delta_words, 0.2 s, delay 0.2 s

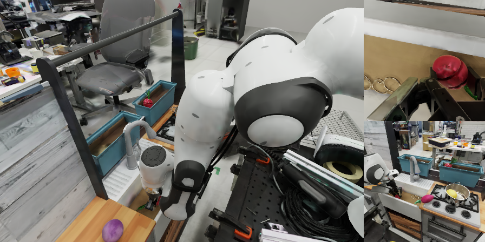R -102 765 492, -7 97 23, -30 20 -93, 44. Camera 695, 0 60 80, 100 0 0

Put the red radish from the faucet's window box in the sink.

R tipaway 0 open 21
